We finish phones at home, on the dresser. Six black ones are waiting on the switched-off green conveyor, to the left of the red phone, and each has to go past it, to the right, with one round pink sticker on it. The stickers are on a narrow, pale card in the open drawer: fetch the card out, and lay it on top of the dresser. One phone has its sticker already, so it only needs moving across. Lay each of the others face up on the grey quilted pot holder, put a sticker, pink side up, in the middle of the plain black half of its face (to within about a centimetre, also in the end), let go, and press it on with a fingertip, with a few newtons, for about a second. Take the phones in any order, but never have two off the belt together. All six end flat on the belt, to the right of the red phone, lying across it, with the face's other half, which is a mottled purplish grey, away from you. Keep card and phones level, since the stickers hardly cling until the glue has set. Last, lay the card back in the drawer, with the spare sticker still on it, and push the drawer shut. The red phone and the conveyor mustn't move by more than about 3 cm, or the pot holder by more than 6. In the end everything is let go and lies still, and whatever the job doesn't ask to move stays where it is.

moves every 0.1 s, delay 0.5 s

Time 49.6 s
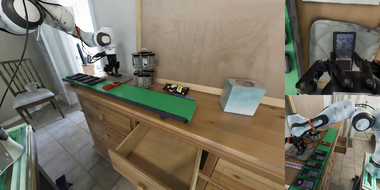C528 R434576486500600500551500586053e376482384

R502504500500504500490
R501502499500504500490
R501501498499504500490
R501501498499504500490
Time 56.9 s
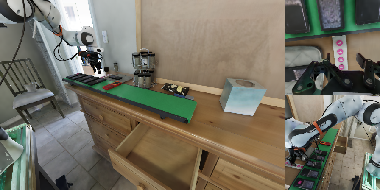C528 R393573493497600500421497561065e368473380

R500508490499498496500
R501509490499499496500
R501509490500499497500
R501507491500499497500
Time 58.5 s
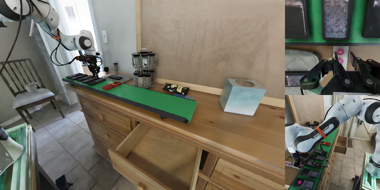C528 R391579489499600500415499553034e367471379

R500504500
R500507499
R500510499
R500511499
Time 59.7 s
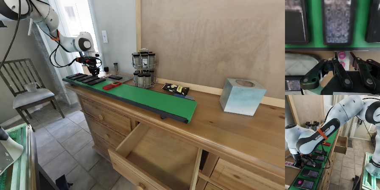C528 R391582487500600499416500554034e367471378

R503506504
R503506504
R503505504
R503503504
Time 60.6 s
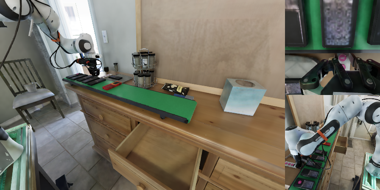C528 R391584487500600500416500554034e367472379

R500502499
R500502498
R499502498
R499502498
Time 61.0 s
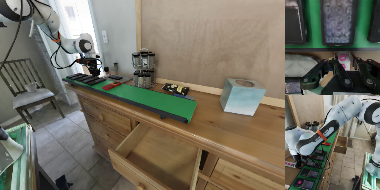C528 R391584488500600500416500554034e367472379

R499502498
R499502498
R499502498
R499500498
R499498498
R499498498
R499498498
R499498498
R499498498
R499498498500499500466
R499498499500499500466
R499499499500499500470
R499499498500499500480
R499499498500499500482
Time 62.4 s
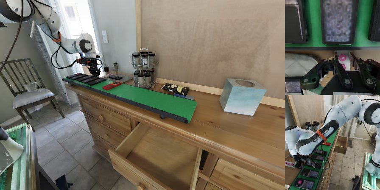C528 R391584488500600500416500555034e368472380

R499499498500499500482
R499499499500499500482
hold
hold
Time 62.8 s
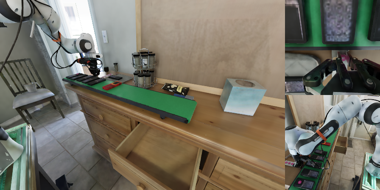C528 R391584488500600500416500555018e368472380

hold
hold
R499491499
R499483499
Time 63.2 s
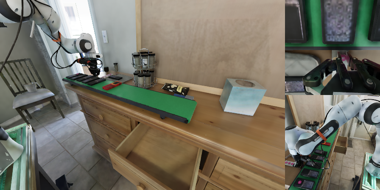C528 R391584488500600500416500554018e368472380

R502471498500498500490
R506459500501495500490
R515459501502488500490
R523465501502482500490
R529476500502478500490
R531485501502476501490
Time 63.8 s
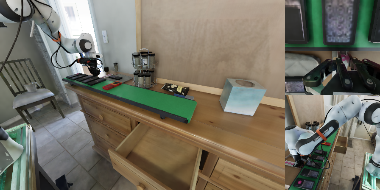C528 R391583487500600498415501553018e367472379

R530490502502474501490
R529491504502474501490
R529492506502474501490
R529492507502474501490
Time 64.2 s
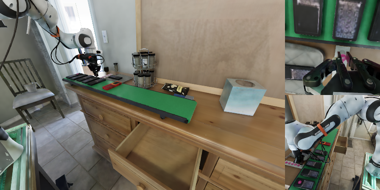C528 R396575486501600498408501539018e368469377

R530493508502474501490
R531493509503474501490
R531493509503474501490
R531493509503474501490
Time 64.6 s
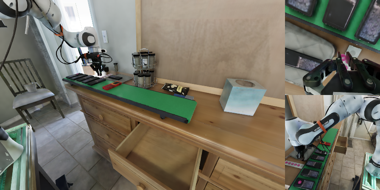C528 R404574484501600498401501517018e371469375

R531493509502475501490
R531493509502475501490
R532493509502474502490
R532493510503474502490
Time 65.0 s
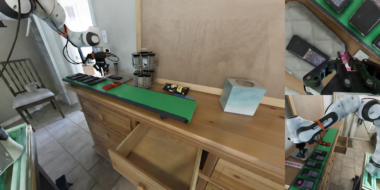C528 R413574482501600498401501486018e376471375

R533493510503474502490
R533493510503475501490
R533493509503475501490
R531493510503475501490
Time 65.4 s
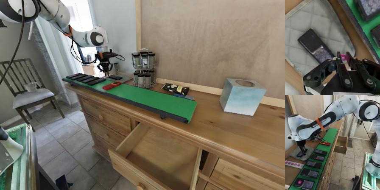C528 R421574481501600497408500460018e380473375

R524493511503482501490
R522494511504485501490
R519494511504486501490
R518495510503487501490
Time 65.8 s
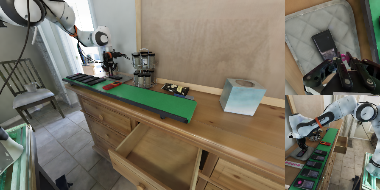C528 R430575480501600497423499437018e384476375

R518494510503489501490
R514494510503493501490
R511496511503495501490
R509499511503497501490
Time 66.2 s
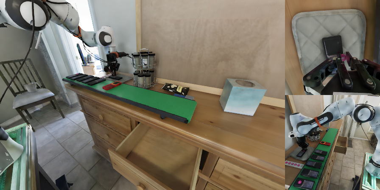C528 R435575480501600497435498424018e387479375

R508501511504498501490
R508501510504498501490
R508499510504499501490
R508496511504500500490
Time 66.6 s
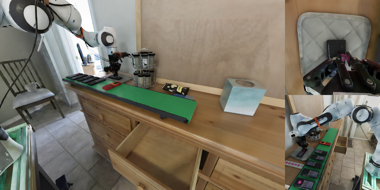C528 R439576480501600497444498417018e389481376

R508493512504500500490
R507492513505500500490
R507492513505500500490
R507493512505501500490
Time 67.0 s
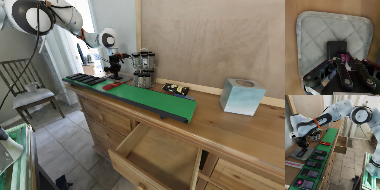C528 R439578479500600496446496416018e389482376

R507494511504501500490
R506497508503501500490
R503500506
R501501503
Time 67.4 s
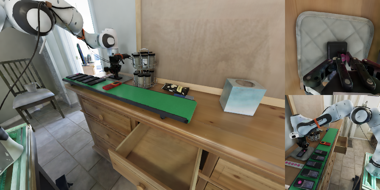C528 R439578479500600496446497416018e390482376

R499501502
R499500500
hold
hold
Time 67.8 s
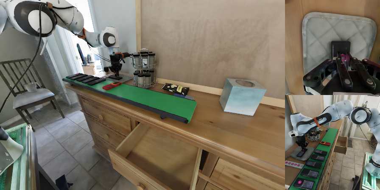C528 R441576482500600499446499416018e391483376

hold
hold
hold
hold
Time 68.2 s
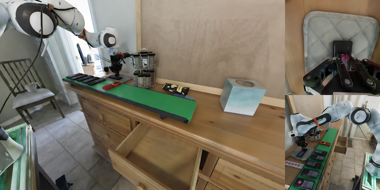C528 R441577483500600500446500416018e391484376

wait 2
R500502498
R501505498
R501507498
R501510498
R501509498
R501508498
R501507498
R501505498
R501505498
R501504498
R501503498
R500502498
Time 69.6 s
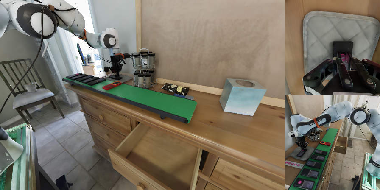C528 R441578483499600500446500416018e391484377

R500500499500500500540
R499499499500500500540
R499499499500500500540
R499499499500500500540
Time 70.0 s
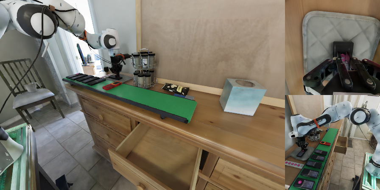C528 R441579482500600500446500416018e391485377

R500499499500500500540
R500498499500500500534
R500498499500500500525
R500498499500500500516
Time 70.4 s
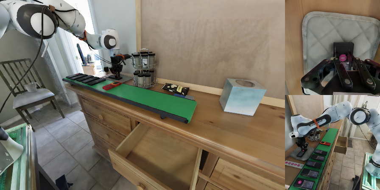C528 R441579482500600500446500416037e391485377

R499498499500500500507
hold
hold
hold
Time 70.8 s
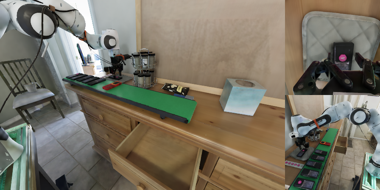C528 R441579482500600500446500416073e391485377

hold
hold
hold
hold
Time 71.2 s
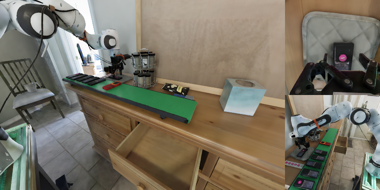C528 R441579482500600500446500416080e391484377

R497499495
R493497489
R490498485
R488498483
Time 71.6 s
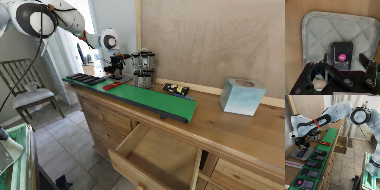C528 R441579482500600500446500416080e391484376

R488499484
R488499487
R489499491
R490500493
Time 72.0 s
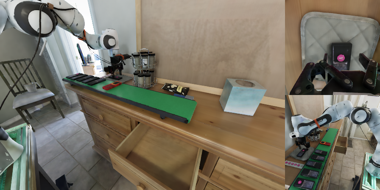C528 R441579481500600500446500416080e391482375

R490500495
R490501495
R490500495
R491499498
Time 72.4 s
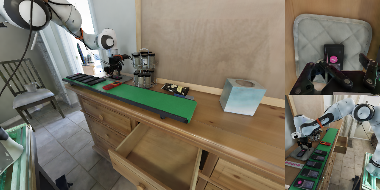C528 R439579476501600499447500415080e390477372

R492498500
R493498503
R494498504
R494498505
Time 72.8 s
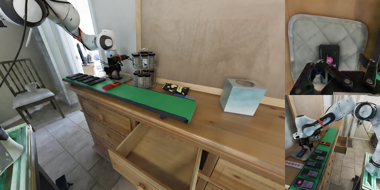C528 R438580473501600499447500415080e389475371

R495498505
R495498505
R497498504
R498499502
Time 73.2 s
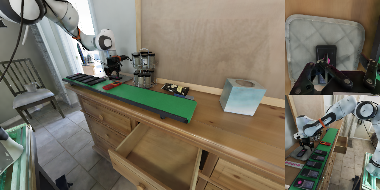C528 R437580472502600499447500415080e388474370

hold
hold
hold
R498500502
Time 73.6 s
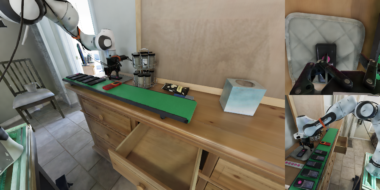C528 R436580473500600500446500416080e388474370

R495500504
R495500504
R496500503
R498501502
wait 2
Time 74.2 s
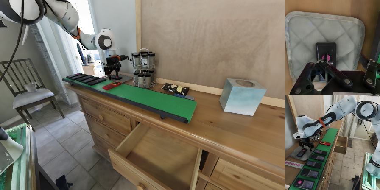C528 R435579473500600500446500416080e389474370

hold
R501496502
R501490503
R506490510499499499460
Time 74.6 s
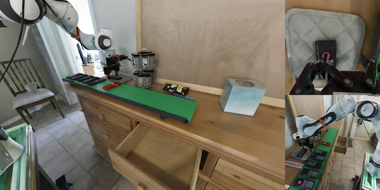C528 R434579474499600500446500416080e388474370

R510490515499499499460
R509493514499499500460
R511498515498499500467
R512502515498499500477
R512504515497499500487
R512505514
R512505512
